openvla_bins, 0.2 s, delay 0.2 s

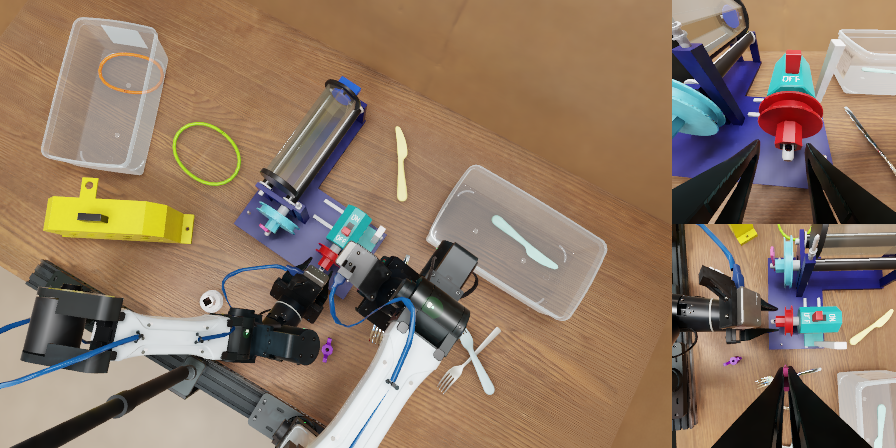R 51 96 747, -35 -10 93, 57 -81 13, 5. L -35 90 874, 48 -66 57, 83 55 -7, 45. Camera 959, 0 -16 -99

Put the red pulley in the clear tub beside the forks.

128 128 128 128 128 128 0 128 128 128 128 128 128 124
